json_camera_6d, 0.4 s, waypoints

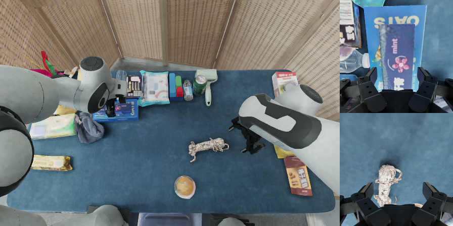R 271 110 744, -29 49 82, 38 85 -37, 85. L -267 -27 874, -7 39 92, 6 92 -39, 70. Camera 852, -2 -39 -92
{"right": {"position": [0.271, 0.110, 0.744], "rotation": [0.875, -0.205, 0.439, 0.384, 0.845, -0.371], "gripper": 0.085}, "left": {"position": [-0.267, -0.027, 0.874], "rotation": [0.996, -0.028, 0.088, 0.061, 0.918, -0.391], "gripper": 0.070}}

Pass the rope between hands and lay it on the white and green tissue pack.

{"right": {"position": [0.219, 0.110, 0.758], "rotation": [0.924, -0.064, 0.377, 0.220, 0.895, -0.387], "gripper": 0.060}, "left": {"position": [-0.267, -0.027, 0.874], "rotation": [0.996, -0.028, 0.089, 0.061, 0.918, -0.391], "gripper": 0.070}}
